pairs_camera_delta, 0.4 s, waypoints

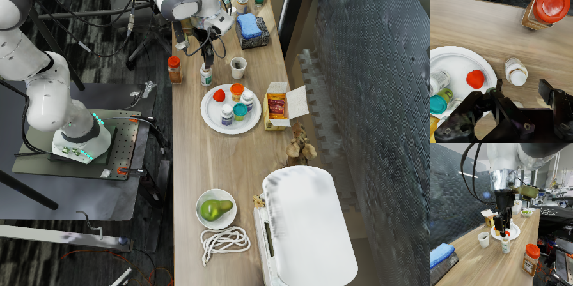R -32 -291 1050, -1 46 89, -22 -87 44, 54. Camera 931, 0 -45 -89

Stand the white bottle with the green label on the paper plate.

position x=-1 y=+13 z=+26 rotation rx=+0.5 ry=+0.9 rz=-1.6 grip=-1
